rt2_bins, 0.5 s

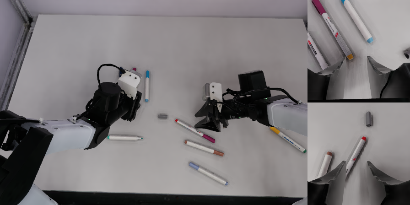R 297 -89 60, 3 90 -44, 100 -4 -1, 31. L 363 119 38, 74 -42 -53, -49 -87 -1, 30. Camera -21 40 780, 46 1 -89, 3 -100 0

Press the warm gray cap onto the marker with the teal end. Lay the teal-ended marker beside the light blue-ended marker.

0 132 139 126 128 127 128 169 92 144 128 125 128 54 172
